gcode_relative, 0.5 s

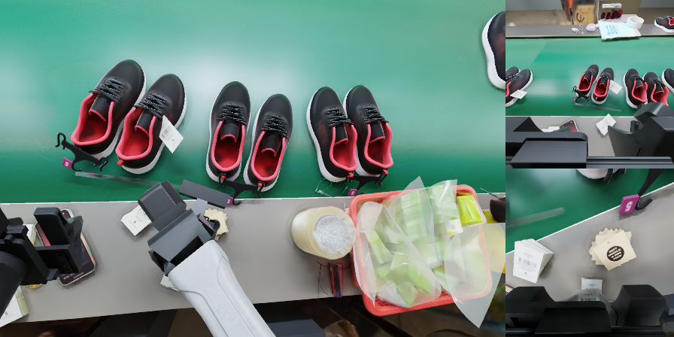R 257 51 49, -8 7 -99, -33 -94 -4, 43. L 338 214 240, 76 2 -65, 0 -100 -2, 74. Camera 339 -8 661, 18 -16 -97, -3 -99 16

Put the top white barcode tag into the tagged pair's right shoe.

T1 G91 G1 X24.8 Y-22.8 Z40.5 A-4.4 B-7.7 C0.6 S39.2
